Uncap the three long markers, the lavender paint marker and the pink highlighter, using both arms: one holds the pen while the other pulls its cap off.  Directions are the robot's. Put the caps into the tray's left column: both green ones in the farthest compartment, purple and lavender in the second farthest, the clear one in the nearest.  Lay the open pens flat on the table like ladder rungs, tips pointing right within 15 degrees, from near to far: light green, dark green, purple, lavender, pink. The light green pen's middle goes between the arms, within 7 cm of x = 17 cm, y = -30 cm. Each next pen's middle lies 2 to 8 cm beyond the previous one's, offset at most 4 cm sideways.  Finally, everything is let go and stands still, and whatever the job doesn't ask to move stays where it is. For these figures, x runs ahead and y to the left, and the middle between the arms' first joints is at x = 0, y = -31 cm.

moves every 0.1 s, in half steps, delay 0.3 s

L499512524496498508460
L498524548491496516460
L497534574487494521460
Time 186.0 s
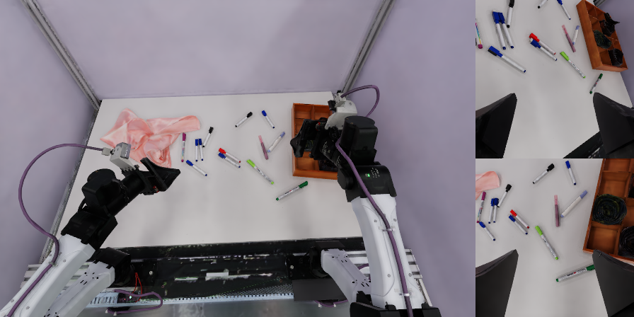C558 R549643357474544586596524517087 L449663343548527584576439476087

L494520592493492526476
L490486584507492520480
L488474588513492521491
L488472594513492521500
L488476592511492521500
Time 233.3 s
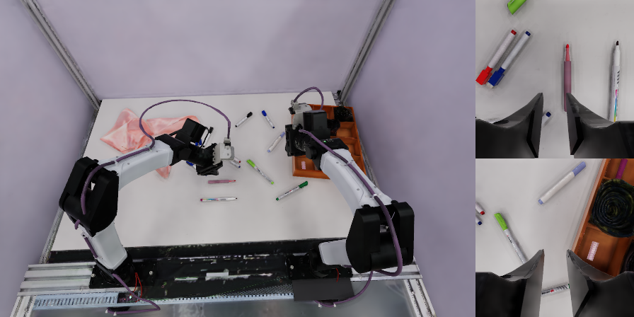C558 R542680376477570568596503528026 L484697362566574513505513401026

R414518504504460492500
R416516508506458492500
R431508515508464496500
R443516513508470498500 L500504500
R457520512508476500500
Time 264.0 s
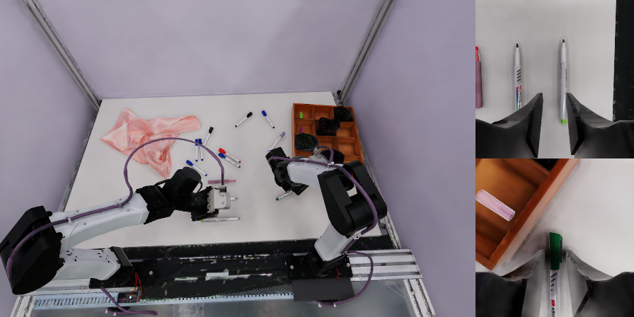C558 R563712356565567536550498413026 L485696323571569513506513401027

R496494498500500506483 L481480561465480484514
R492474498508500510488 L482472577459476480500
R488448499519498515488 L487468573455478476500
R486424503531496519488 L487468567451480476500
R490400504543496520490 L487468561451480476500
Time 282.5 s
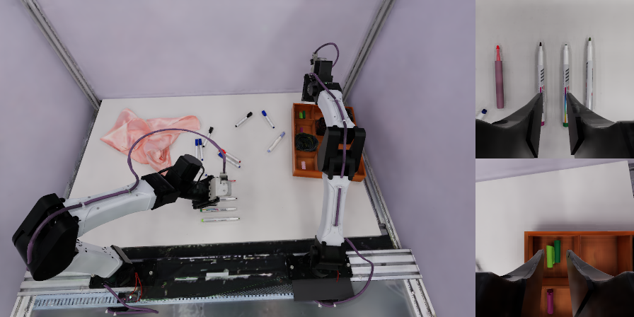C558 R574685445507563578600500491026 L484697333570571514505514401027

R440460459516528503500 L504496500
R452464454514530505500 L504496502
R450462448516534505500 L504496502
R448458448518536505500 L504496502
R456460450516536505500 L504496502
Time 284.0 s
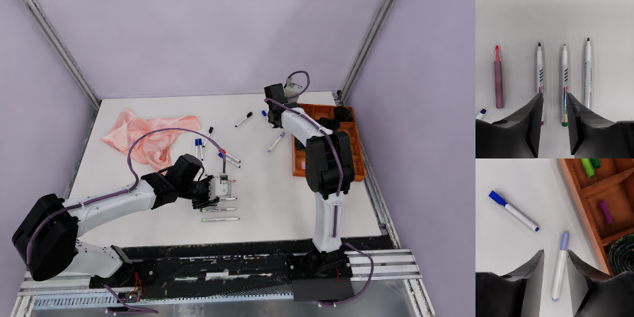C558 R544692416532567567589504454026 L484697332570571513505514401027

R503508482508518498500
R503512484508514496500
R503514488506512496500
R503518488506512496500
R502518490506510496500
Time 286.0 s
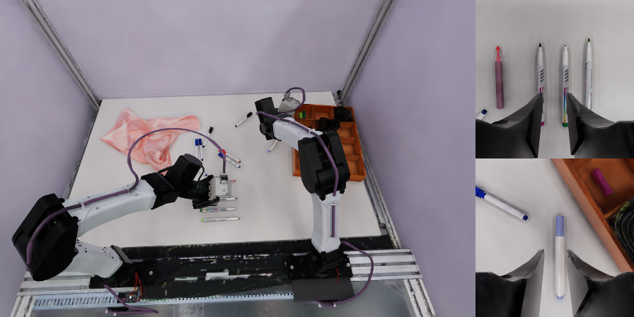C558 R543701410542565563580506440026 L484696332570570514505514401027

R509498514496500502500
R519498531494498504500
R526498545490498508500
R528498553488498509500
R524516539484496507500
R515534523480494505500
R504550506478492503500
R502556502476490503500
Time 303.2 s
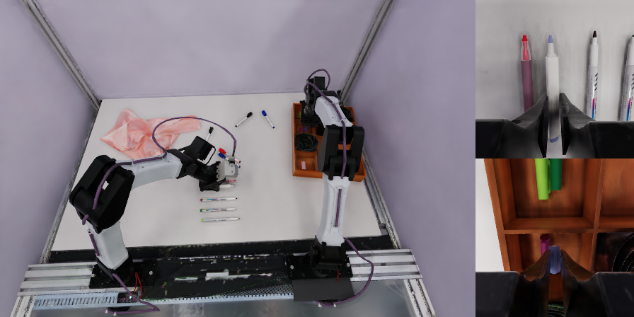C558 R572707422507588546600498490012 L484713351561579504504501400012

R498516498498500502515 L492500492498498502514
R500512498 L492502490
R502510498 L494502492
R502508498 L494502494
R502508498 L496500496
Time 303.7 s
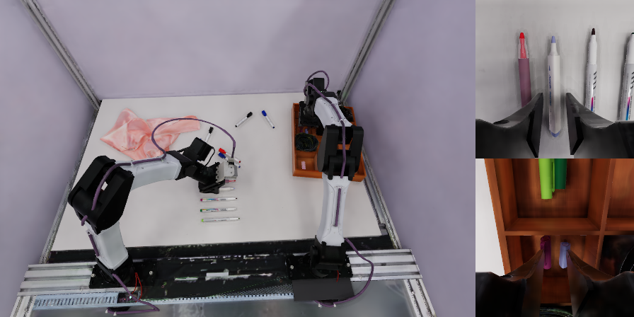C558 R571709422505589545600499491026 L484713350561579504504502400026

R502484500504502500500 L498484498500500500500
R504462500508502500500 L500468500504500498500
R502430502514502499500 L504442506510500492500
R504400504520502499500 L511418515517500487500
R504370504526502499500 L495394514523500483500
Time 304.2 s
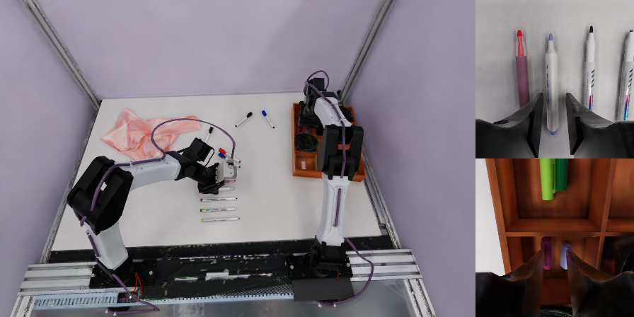C558 R571709422505589546600499491026 L483713350560580504505501400026

R504344508532502498500 L476384509523500481500
R504348508532502498500 L454402498517502485500
R502370506526502499500 L444426495510502490500
R502400504520502499500 L448456494504504494500
R502422502516502499500 L459476488500506496500
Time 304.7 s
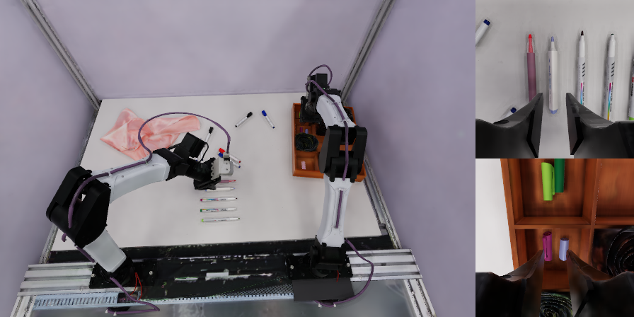C558 R571699423505585552600500491026 L481699349564576511506510401026

R502426502516502499500 L471482487498508496500
R502426502514502499500 L476480491500506494500
R502426502514502499500 L484476495502506492500
R502426502514502499500 L488476497504506492500
R502426502514502499500 L490478500502506492500
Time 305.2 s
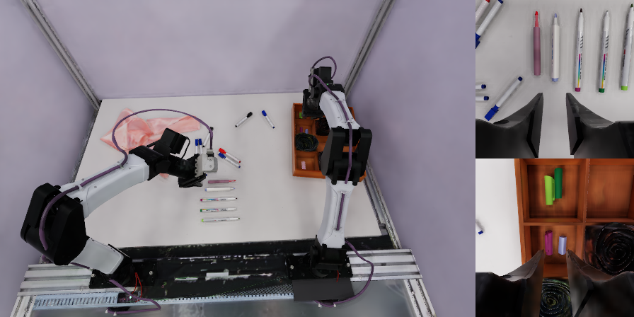C558 R572692423505583556600500491026 L471691348564576513507511401026

R502426502514502499500 L490478502502506492500
R502430502514502499500 L490480502502506492500
R502442504512502499500 L494478502504506492500
R500468502508500500500 L500478504504506490500
L504480506504506490500
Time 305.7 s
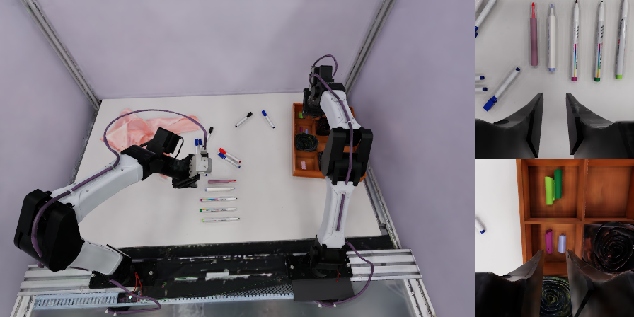C558 R572689423505581558600500491026 L467690346564576513507511401026

R500524498 L506484508504504490500
R500528498 L508486508504504492500
R500526498 L510486508504504492500
R500526498 L510486508504504492500
R500526498 L508486508504504492500
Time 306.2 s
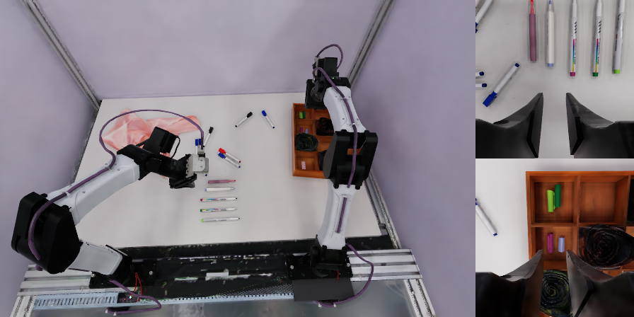C558 R572679424506577564600500491026 L465689345564576512506511401026

R500526498 L508488510504502494500
R500524498 L506488510504502494500
R502520500 L506490508504502496500
R502514502 L506490510
R500506504 L504492510
L504492510
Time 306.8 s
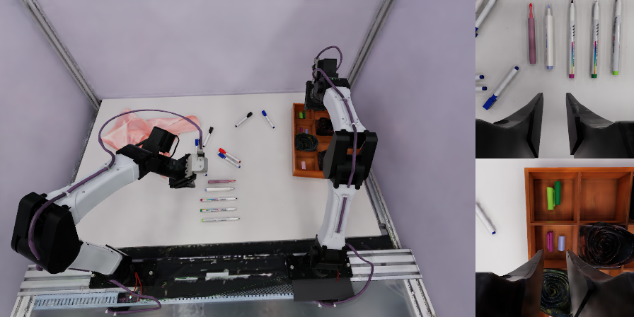C558 R572681424505578562600500491026 L466688345566574511505510401026

R500496504 L504494508
R500494504 L502496506
R500494502
R500494502
R500496502
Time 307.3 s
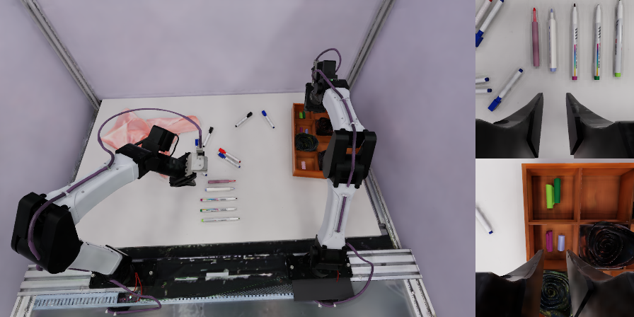C558 R572683424506579561600500491026 L467687346567573512504512401026

R500496500 L498504498
R500496500 L498504498
L498504498
L498504498
L498504498
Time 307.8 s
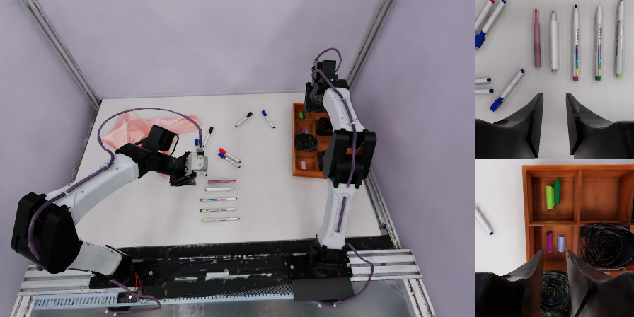C558 R572683424506579561600500491026 L467686346567573512504513401026

hold
L498504498
hold
hold
hold
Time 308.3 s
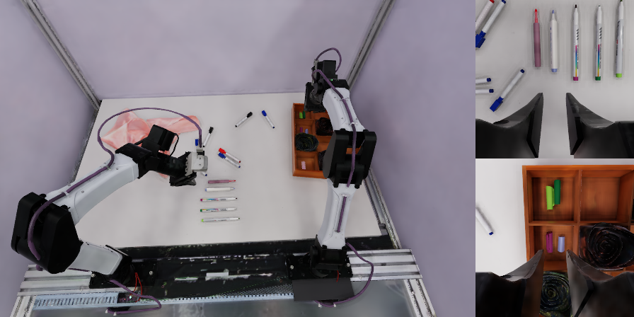C558 R572683424506579561600500491026 L467686346567573512504513401026

hold
hold
hold
hold
hold
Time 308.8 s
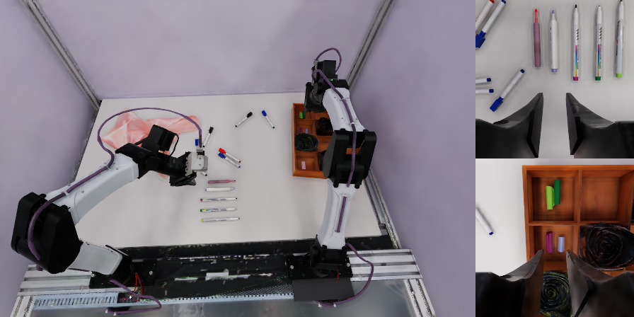C558 R572683424506579561600500491026 L467686346567573512504513401026

done
